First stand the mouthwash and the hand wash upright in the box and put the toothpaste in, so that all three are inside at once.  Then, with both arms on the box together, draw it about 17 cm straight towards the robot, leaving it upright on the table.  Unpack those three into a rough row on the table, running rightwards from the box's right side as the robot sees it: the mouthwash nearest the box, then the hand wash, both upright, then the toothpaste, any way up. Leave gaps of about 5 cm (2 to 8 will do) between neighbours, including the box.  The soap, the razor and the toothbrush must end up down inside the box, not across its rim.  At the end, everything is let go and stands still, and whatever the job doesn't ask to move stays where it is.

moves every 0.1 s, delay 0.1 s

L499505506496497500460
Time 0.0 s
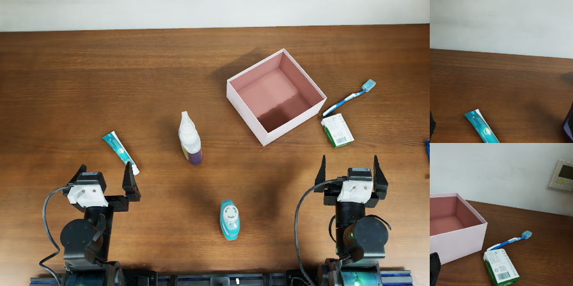C568 R573680314513505599596475489099 L441682312498511599600491503098

L499510512492494500460
L496515516487489500478
L492513516486484500500
L488504515487480500500
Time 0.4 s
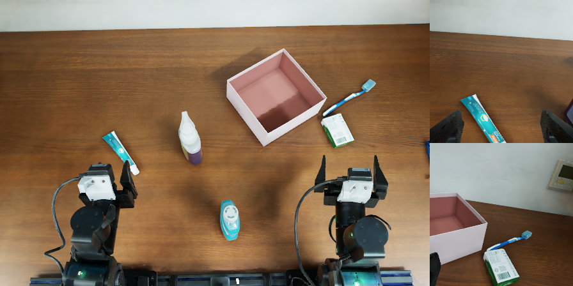C568 R573680314513505599596475489099 L443691315496526597600493506057

L486494516490478499500
L485491517491478498500
L487492517491478497500
L489494517491478496500
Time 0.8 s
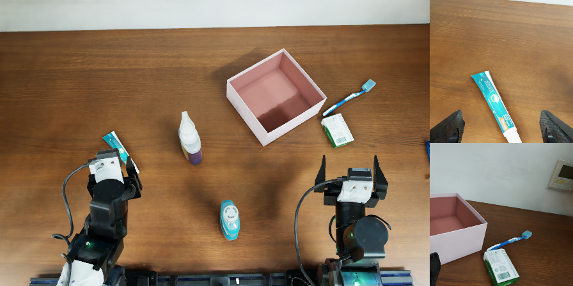C568 R573680314513505599596475489099 L442697319480546587597499523056

L490494518492479495500
L491494520492479493500
L492493522493479492500
L494494526494479491500
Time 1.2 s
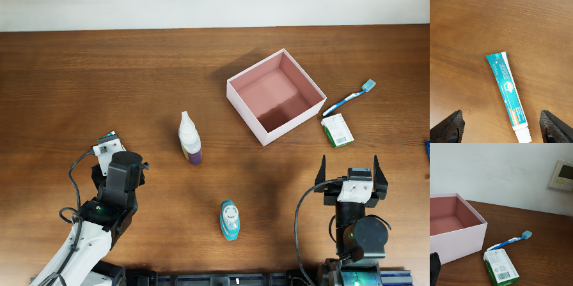C568 R573680314513505599596475489099 L439702323466563570592505540056

L495495528494480491500
L495498527496482492500
L494500525499484493500
L495498518501488495500
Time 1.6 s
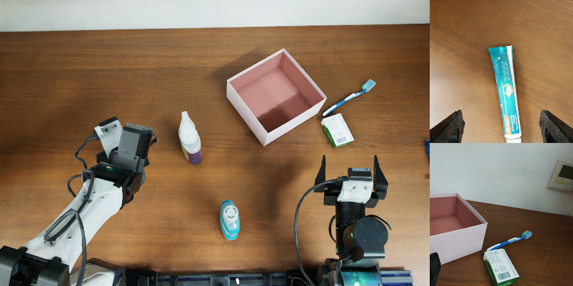C568 R573680314513505599596475489099 L439705329460574553584507554056

L496499514503492496500
L496499513504495497500
L496500514504496498500
L497499512504497499500
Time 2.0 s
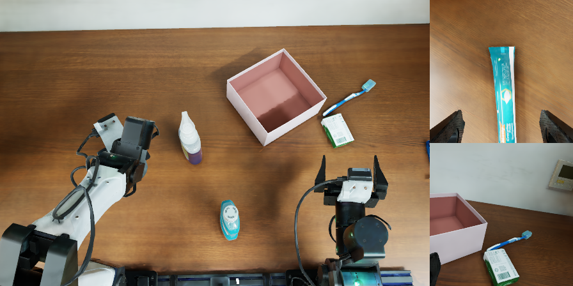C568 R573680314513505599596475489099 L439708331459576550581506559056

L497499511503498499500
L496500510503498499500
L495503509503498499500
L496504508
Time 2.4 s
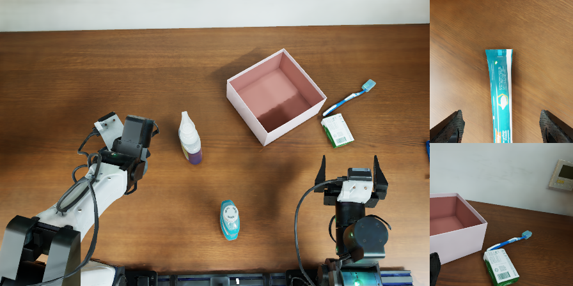C568 R573680314513505599596475489099 L438709333459576550580504560056

L496503504
L496503501
L496502501
L496502501
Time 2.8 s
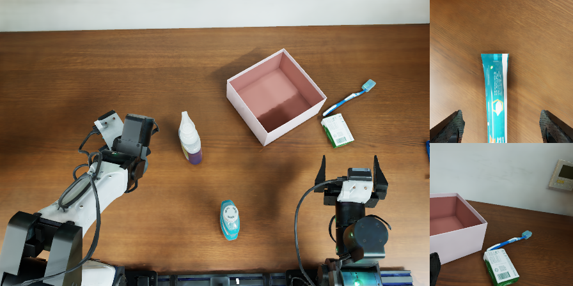C568 R573680314513505599596475489099 L439709334459575552580502560056

L496502501
L497502500
L498501500
hold
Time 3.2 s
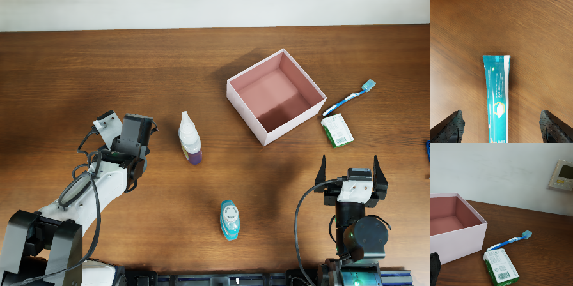C568 R573680314513505599596475489099 L438710334459575551579502561056

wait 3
L497508501
L495517503
L493523502497501501500
L493523501496502502500
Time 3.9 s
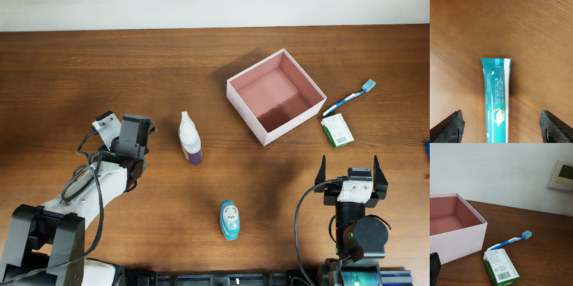C568 R573680314513505599596475489099 L436713336458575552579501562056

L494520502498503502500
L496518502498503501500
L498513500497502501500
L499510500
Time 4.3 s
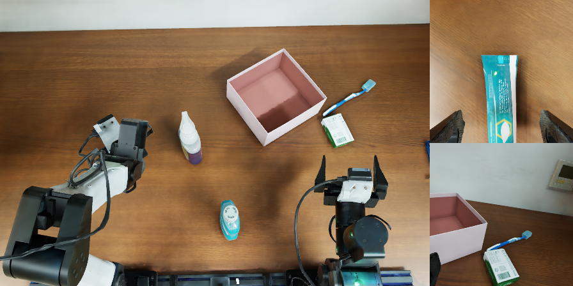C568 R573680314513505599596475489099 L434720337458575551579503561056

L499508502
L499509501
L499508500
L499507500
